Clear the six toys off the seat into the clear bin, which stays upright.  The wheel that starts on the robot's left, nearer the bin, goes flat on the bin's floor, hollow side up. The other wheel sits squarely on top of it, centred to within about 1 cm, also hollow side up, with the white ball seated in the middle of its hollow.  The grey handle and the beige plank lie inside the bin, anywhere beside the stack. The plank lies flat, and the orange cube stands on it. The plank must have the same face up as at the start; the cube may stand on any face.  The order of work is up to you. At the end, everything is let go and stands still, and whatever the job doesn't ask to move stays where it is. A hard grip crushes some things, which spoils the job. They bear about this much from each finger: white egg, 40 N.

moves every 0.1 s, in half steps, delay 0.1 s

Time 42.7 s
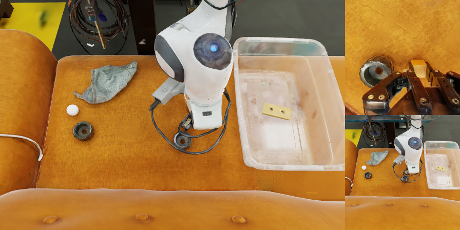C564 R521662323501600505565495576026e498494355

R500486500500502500486
R502456501
R504424501500500500490
R515380506500494500490
R526344511502488501490
R537318521502484501490
R529354528503486502490
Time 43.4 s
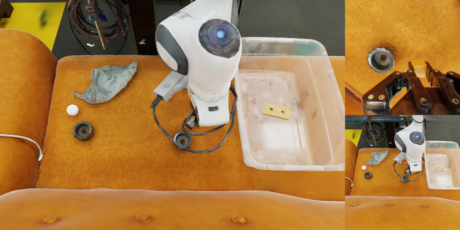C564 R524650320502600503563496578026e498485355

R525350537505484503490
R532354542507482505490
R545344541507480505490
R557354540507480505490
R563368539507480505490
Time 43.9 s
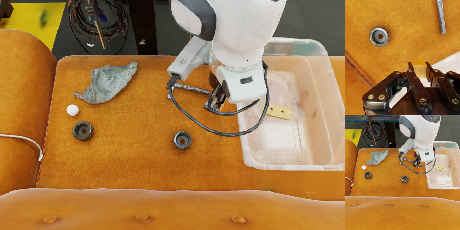C564 R534627321503600503555496584026e500464359

R567402540504480505490
R573430539504482505490
R574452537504482505490
R576474534504484505490
R581486524502484504490
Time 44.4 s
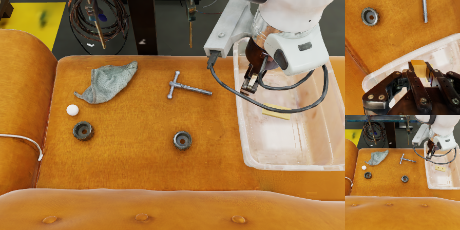C564 R549613326503600504544495589026e504453364

R582496518502486504490
R585512515502488504490
R586526513502488504490
R585538510502488504490
R584550509501490503490
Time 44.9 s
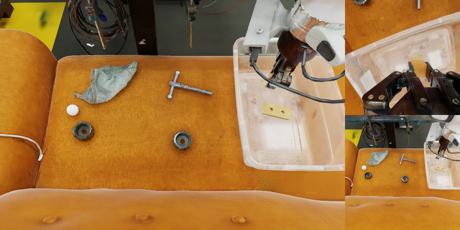C564 R565614329502600505535495594026e511456366

R580554507501490503490
R571554506501492503490
R554544503501494503490
R544536499
R536530498501496503490
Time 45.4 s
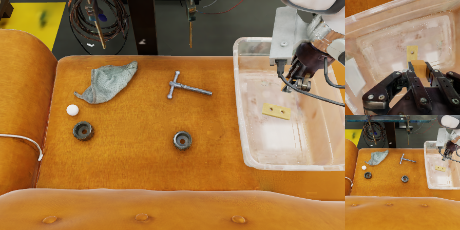C564 R578623332502600505529495596026e519466366

R531524497
R526518498
R523516499
R519512501501498506490
R519512501
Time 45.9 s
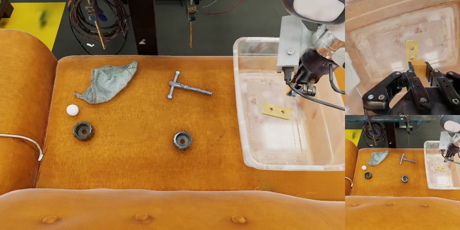C564 R583627332503600505527495596026e522472367

R519510504502498504490
R515506503
R513506502
R510506502502498504490
R509504501
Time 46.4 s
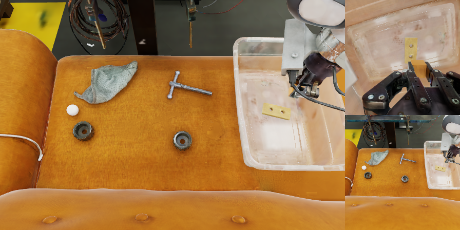C564 R586629332502600505526495596026e523475367

R506502502
R503500502
hold
R501498503
R502496501
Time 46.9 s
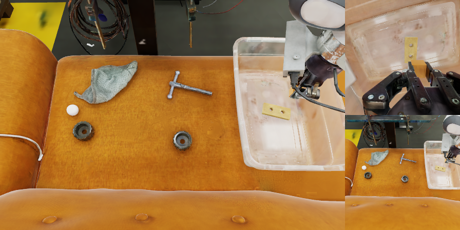C564 R587630332501600505526495596026e524476367

hold
hold
hold
hold
hold
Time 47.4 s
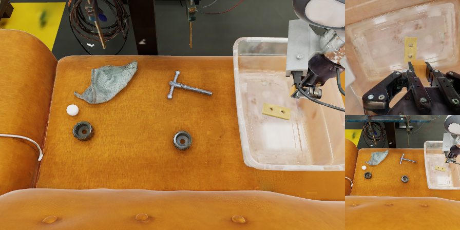C564 R587630332500600506525494597026e524477367

R501520503
R501538503
R501566503
R503586499
R505596496
R507600493
R508590489
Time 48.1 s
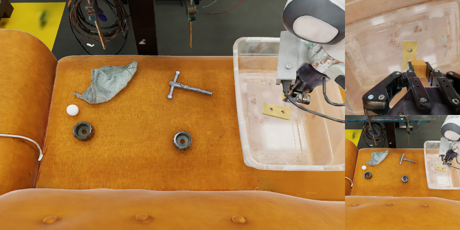C564 R586640334499600508526493596026e525485367

R510580485494498498490
R510566485494498498490
R509554484494498498490
R509540484495498497490
R507530486
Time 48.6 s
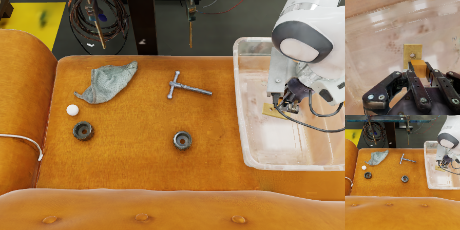C564 R587653334499600507526493596026e526498368

R506520487
R505512489
R505508493
R503504495
R503504495
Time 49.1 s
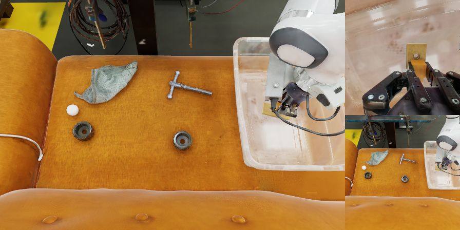C564 R587656333500600507526494596026e525502369

R502504497
R502504497
R501504498
R501502498498500499520
R500502500498502499520e510498507
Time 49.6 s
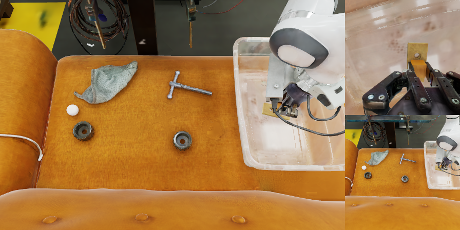C564 R587656333500600505525495597026e526502369

R500500500500502500520
R501500503500502500510
R501488503
R500476500
R497440501502500501500
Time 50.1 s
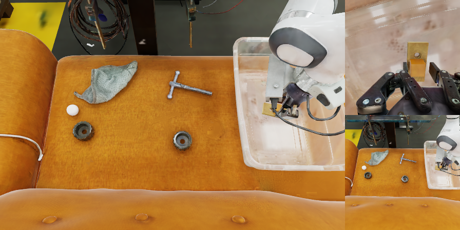C564 R588657332501600505526495597045e527501370

R494406501504500505500
R467370499507500507500
R439344497511502512500
R433374505513502514500
R408374507516502516500
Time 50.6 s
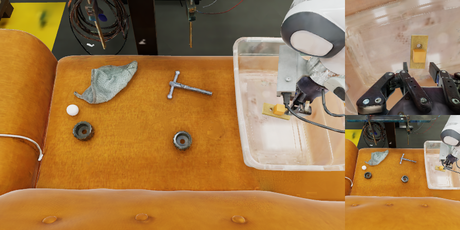C564 R588643328500600504525496597045e526490368

R394378512517500517500
R385384515517500517500
R382388516519500515500
R384402524517502514500
R387418533515500513500
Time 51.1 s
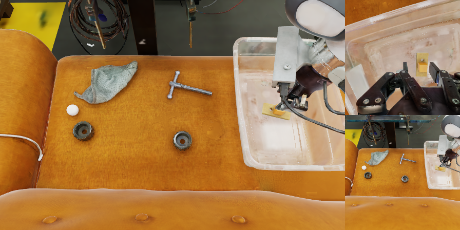C564 R572626324492599509527493596045e519472365

R392430540515500513500
R392446547515500513500
R391458548514500512500
R392466547514500512500
R393482550513500514506
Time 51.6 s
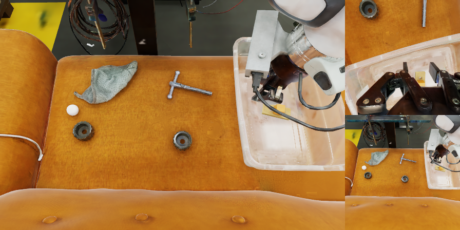C564 R554619327486598515529489595045e512462364

R396496552513500514506
R402504554511500512500
R414520557511498512500
R424532557509498511500
R435544552508498510500
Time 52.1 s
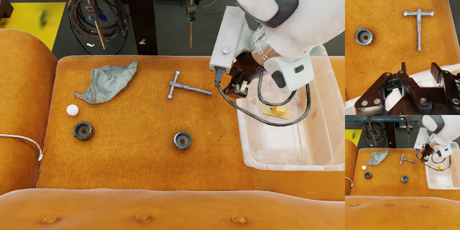C564 R537622334479595522531485594051e509460363

R445558552506498509500
R454568549504498508500
R464568545504500508500
R476554534503500507500
R483544525
